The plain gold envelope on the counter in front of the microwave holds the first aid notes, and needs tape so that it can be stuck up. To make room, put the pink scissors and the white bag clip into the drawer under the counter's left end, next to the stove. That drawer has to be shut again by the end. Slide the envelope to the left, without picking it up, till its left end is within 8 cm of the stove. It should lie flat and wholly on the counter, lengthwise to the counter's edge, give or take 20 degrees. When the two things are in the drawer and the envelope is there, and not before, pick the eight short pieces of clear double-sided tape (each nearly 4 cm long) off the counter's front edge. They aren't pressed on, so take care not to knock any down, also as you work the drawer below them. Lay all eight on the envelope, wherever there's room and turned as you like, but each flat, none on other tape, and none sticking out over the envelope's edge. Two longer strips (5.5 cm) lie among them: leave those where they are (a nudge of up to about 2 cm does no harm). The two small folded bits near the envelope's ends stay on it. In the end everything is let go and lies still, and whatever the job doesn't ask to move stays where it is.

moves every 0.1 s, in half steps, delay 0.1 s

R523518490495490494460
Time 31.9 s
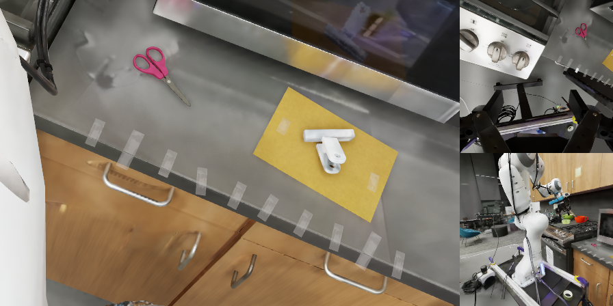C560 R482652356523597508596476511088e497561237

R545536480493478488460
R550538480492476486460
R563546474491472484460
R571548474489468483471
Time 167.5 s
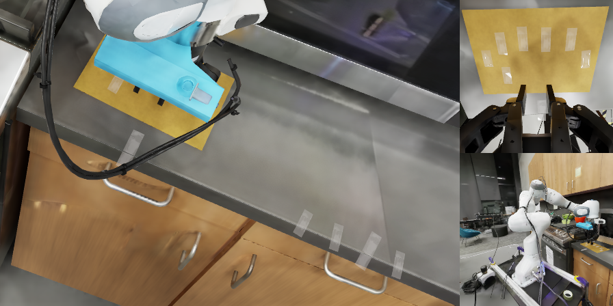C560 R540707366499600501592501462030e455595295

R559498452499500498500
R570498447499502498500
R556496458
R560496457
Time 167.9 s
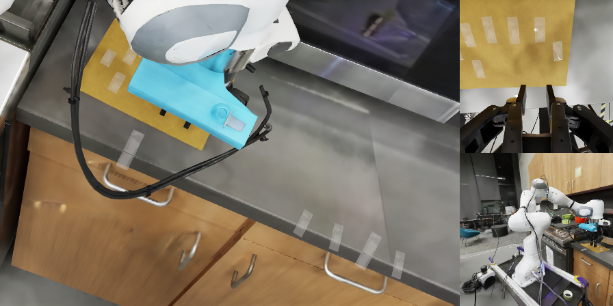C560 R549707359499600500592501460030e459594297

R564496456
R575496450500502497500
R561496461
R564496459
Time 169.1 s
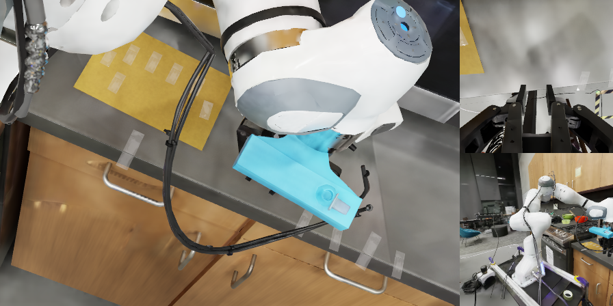C560 R576706341498600500590502456030e474592305

R563508470
R564510472499500496500
R554508482
R548512486
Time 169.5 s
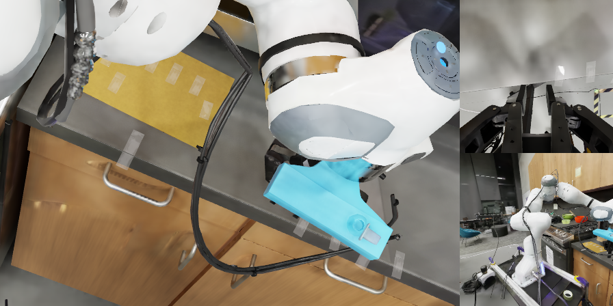C560 R584707334497600500589503455030e480592308

R541516491501498494500
R537520492501496494500
R534520495501498494500e516518518
R529514498501498494500e511518517
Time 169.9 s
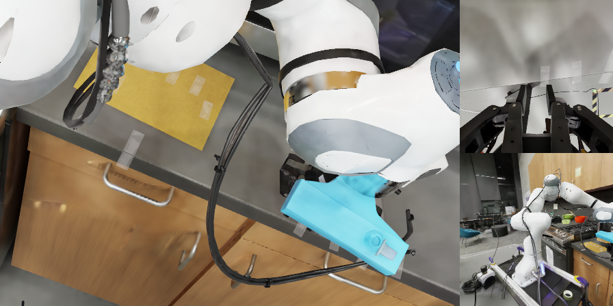C560 R589710331496600500589503455030e485593310

R522516503501498494500
R516520505500498493500
R515522506500500493500
R516524505500500493500
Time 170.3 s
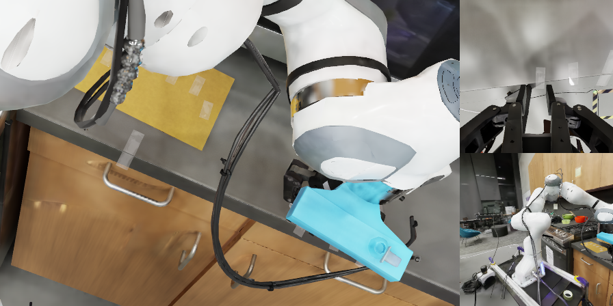C560 R590711331496600501590504456030e487593310

R518522504498500491500
R518520501498500491500
R520518500498500491500
R520516500498500491500
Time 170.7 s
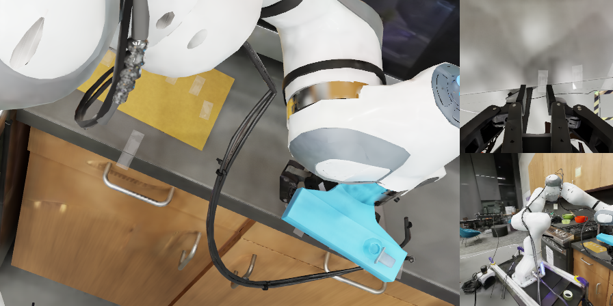C560 R589713332495600501589505456030e488594311

R520514500498500491500
R522512499498498491500
R520510500497498490500
R520510500497500490500
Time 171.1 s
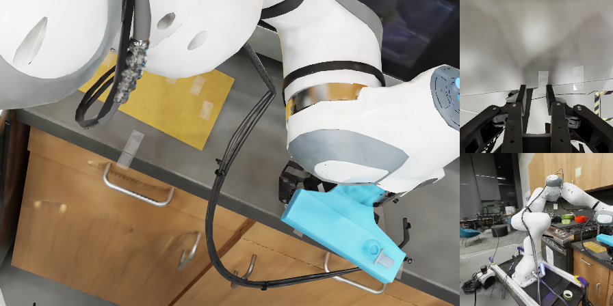C560 R590713332496600502590505456030e488594311

R516510498497500492500
R510508497496500495500
R506504498
R504500499
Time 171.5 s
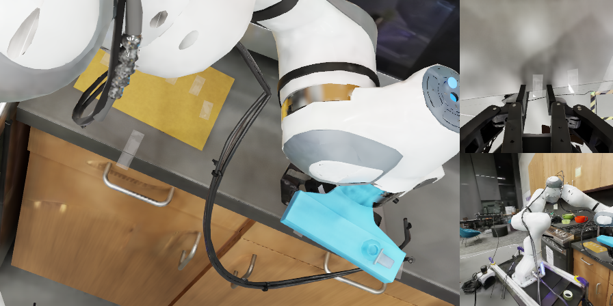C560 R592714332499600500590501456030e487596313

hold
R500496503
R497496502
R498496501
R497498500
R496498501
R496498501
R497498502
R497498502
R497498502
R497498502
R496498501
R496498501
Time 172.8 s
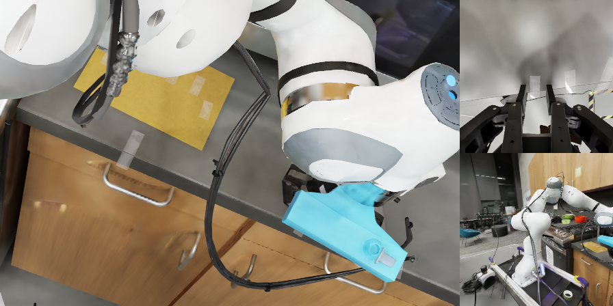C560 R592715332500600500590500456030e487597313

hold
hold
hold
R499500496
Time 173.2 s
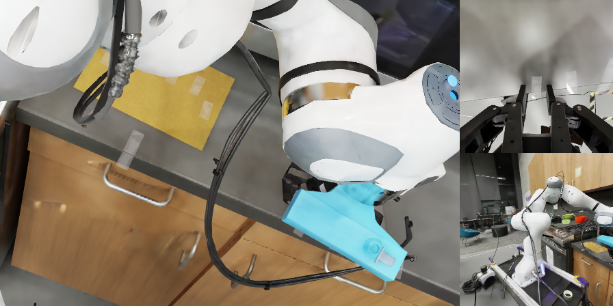C560 R592714332499600500590501456030e487597313

R499500496
R499504496
R498510494
R496514495
R498518497
R499520498
R500520500
R502518499499500498469
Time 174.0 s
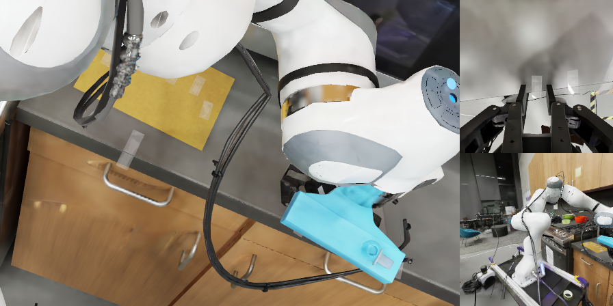C560 R592715332499600500590501456030e487597313

R502518499499500498469
R500516500499498498473
R497516502500498500483
R497516502499498498487
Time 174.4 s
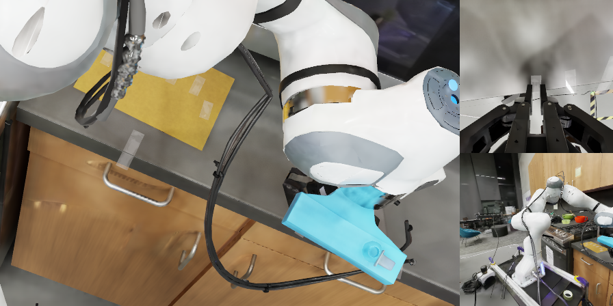C560 R592715331499600500589501455013e487597313

R497516502499498498487
R497516502499498498487
R497514502
R500500500500500500490
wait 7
R493478520
R487456542
R465448559
R446444568499498498490
R438454560
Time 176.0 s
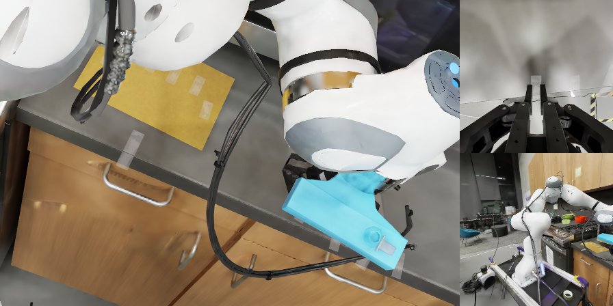C560 R590711337499600502590502457013e485596312

R427468553
R420478543496500501490
R418486537
R414488533496500501490
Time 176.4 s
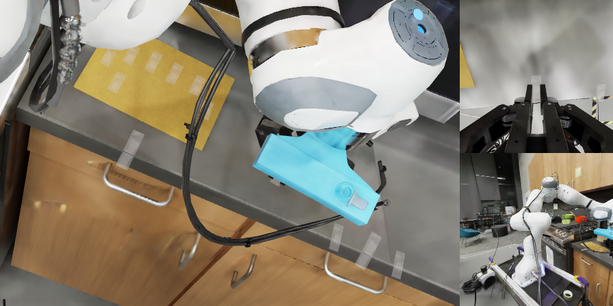C560 R578708347499600502591502459013e476595308

R411488532494498499490
R411488532
R413486534496500498490
R413486534496500498490
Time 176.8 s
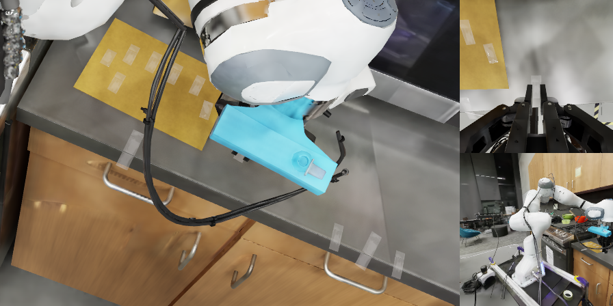C560 R567708353499600502592502461013e469595305

R417486533
R417488533496500498490
R417488533496500498490
R419488532496500498490
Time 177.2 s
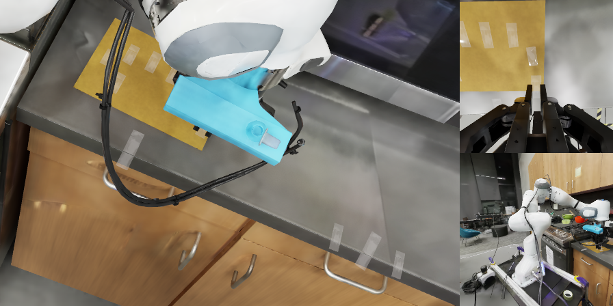C560 R554708360498600501593502463013e462595300

R419490536498500497490
R425492537
R435494534498500497490
R458492524
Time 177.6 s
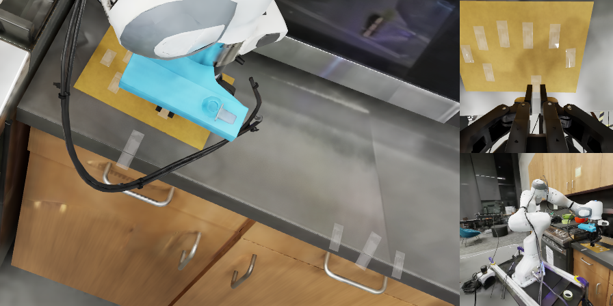C560 R542708365498600501594502465013e457595296

R469500521
R476506521
R476508521
R477508523
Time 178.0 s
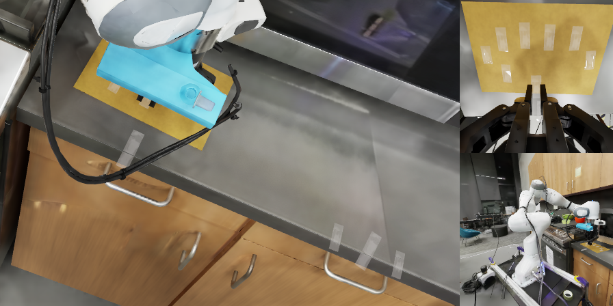C560 R536709368498600501594502466013e455595295

R485506519499504496490
R491508514499504496490
R497512512499504496490
R500514510498504494490
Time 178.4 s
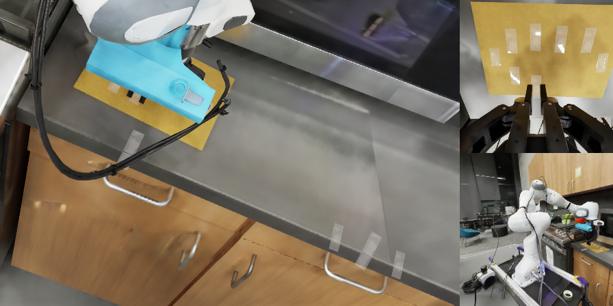C560 R533710369497600501594503466013e455595295

R504516509498504494490e486528511
R507516510500504493490
R510514510500504493490
R512512509500504493490
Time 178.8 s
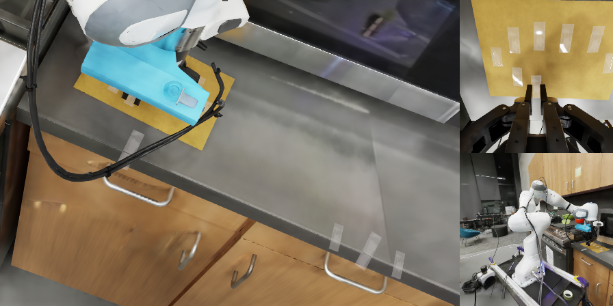C560 R532712369496600501594504466013e454596295

R513508510500504493490
R513506510500504493490
R511504512500502493490
R511502512500502493490
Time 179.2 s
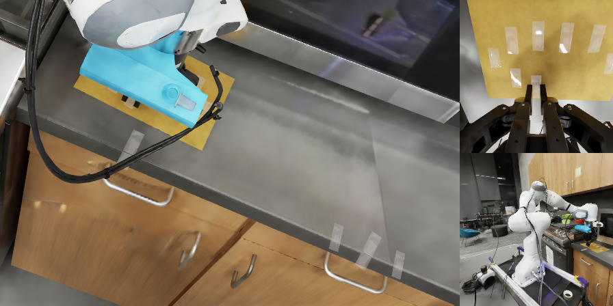C560 R532713369497600500594503466013e454598296

R510502513500502493490
R510502510498502494490
R508504507
R505502504
hold
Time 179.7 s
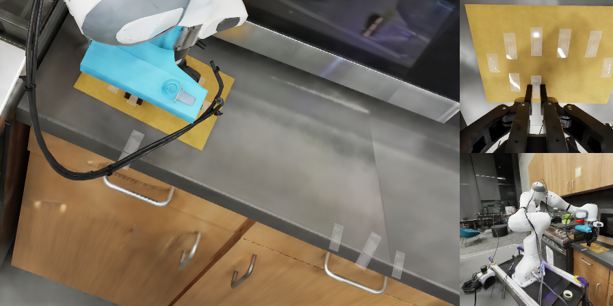C560 R534713370499600500594500465013e453599296

hold
hold
hold
hold
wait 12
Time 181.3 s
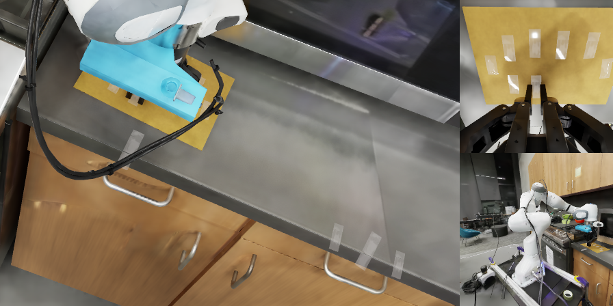C560 R534713370500600500594500465013e453600297

hold
hold
hold
hold
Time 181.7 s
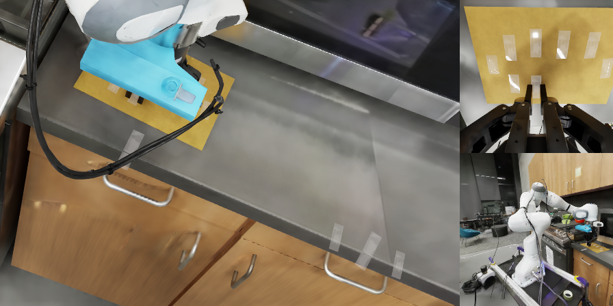C560 R534713370499600500594500465013e453599297

hold
R500500497500500500517
R500500497500500500517
R500500497500500500517
R499500498500500500509
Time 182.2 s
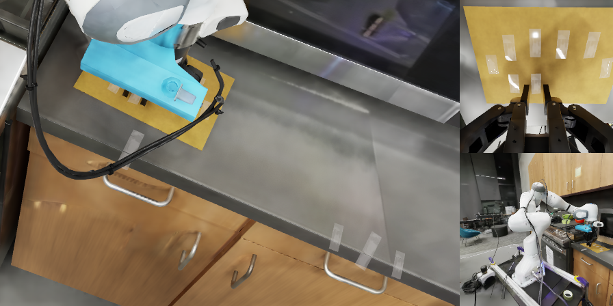C560 R534713370499600500594500465030e453599297

hold
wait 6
R516478491
R533454480
R556454465
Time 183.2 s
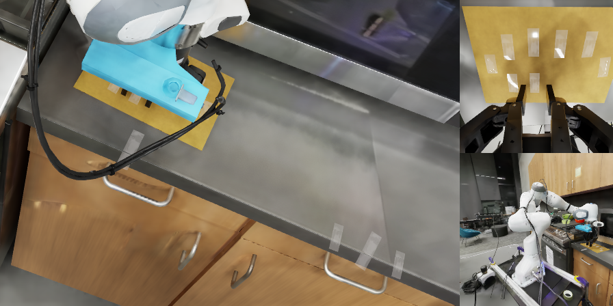C560 R535712370500600500593500464030e453599296

R569466455501496502500
R571482451502494503500
R577494449501492504500
R581498451500492503500
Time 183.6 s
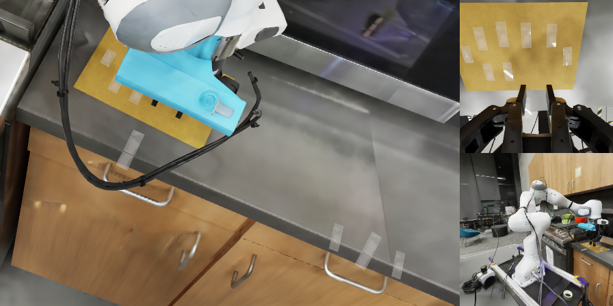C560 R545707363501600500593499464030e456596296

R582500455501490502500
R584498459501490502500
R586498457503490500500
R585498460503492500500
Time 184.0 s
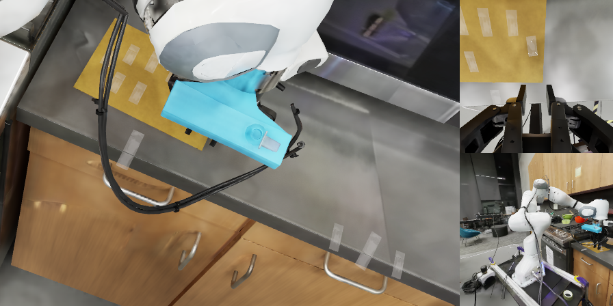C560 R556707355499600499594500465030e461595300

R587498459504492499500
R590498459503490498500
R588498461503490498500
R591500461503490498500
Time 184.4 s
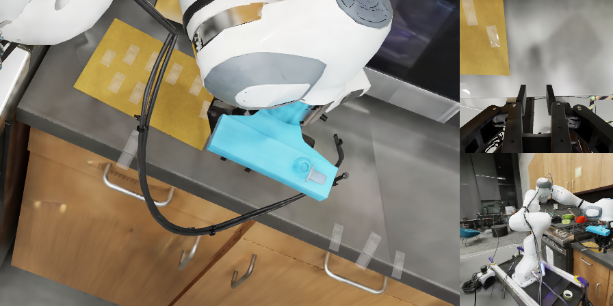C560 R569706346498600499594501467030e469594304

R591500461503490498500
R591502464503490498500
R593502467502490499500
R594502469502490499500
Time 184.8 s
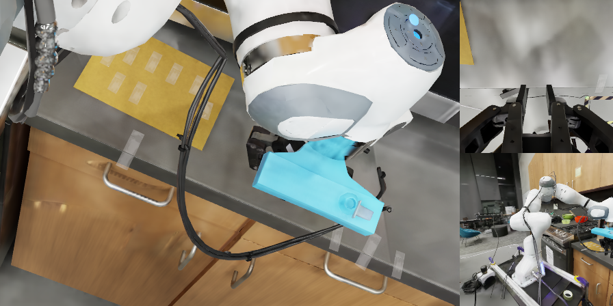C560 R581706338498600499595502469030e477593307

R595502473503490498500
R594508471503490498500
R587512476503492498500
R578514481500492497500
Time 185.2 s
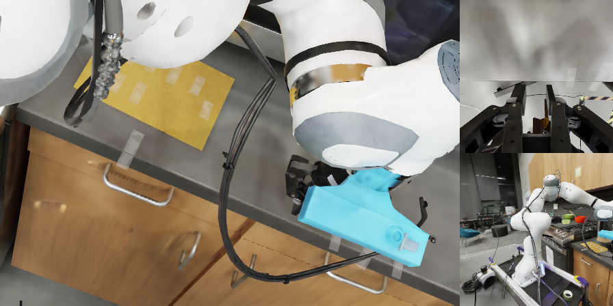C560 R592706332498600500596502470030e485593310

R569518488500492497500
R558522494502492496500
R549524495499494496500
R542524499499494496500e530524520
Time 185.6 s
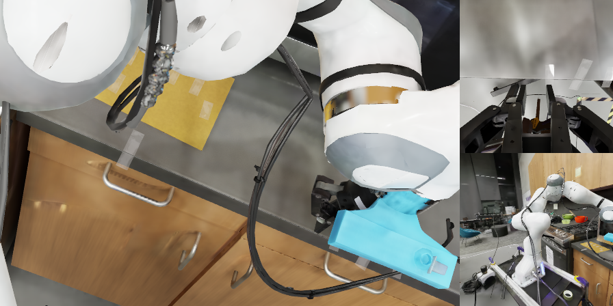C560 R600708327497600500596503471030e493594312

R535520503501494494500
R529522505501494494500
R528526507501496494500
R526528508501496494500
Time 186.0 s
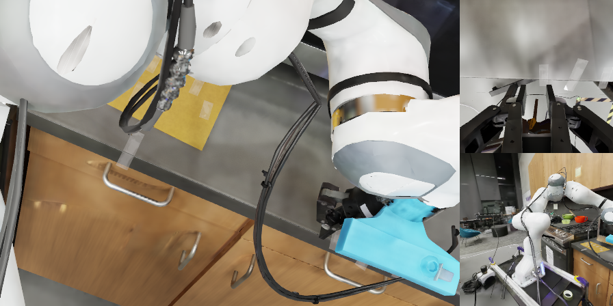C560 R601710327497600500596503472030e495594313

R526528508501496494500
R526528508501496494500
R528526507500496493500
R528524507500496493500
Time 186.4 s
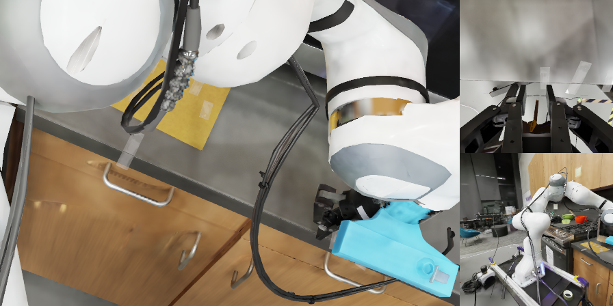C560 R600712327496600501596504472030e496595313

R526522505500496493500
R526520505498496494500
R528518504498496494500
R528516504500496493500
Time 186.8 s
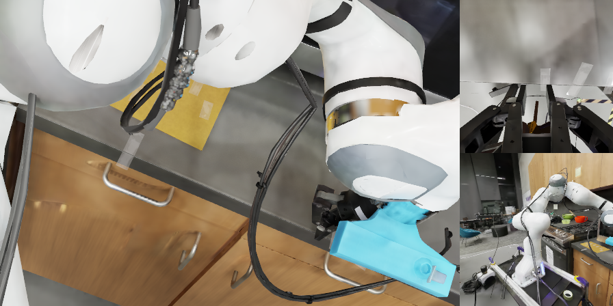C560 R600712327497600501596503472030e496595313

R528516504501496494500
R522514503
R516510501
R508506501
